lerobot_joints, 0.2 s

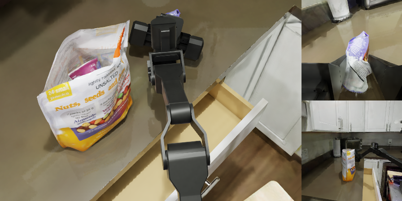R joints -29 161 123 10 9 17, 609 -366 42, 69 -56 -46, -69 -70 -19, 41. Camera 60 66 988, 37 -26 -89, -57 -82 0
{"j1.pos": -28.9, "j2.pos": 160.7, "j3.pos": 122.7, "j4.pos": 10.5, "j5.pos": 8.9, "j6.pos": 16.9, "grip.pos": 48}

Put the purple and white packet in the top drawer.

{"j1.pos": -28.8, "j2.pos": 156.4, "j3.pos": 117.3, "j4.pos": 11.8, "j5.pos": 9.1, "j6.pos": 16.9, "grip.pos": 41}
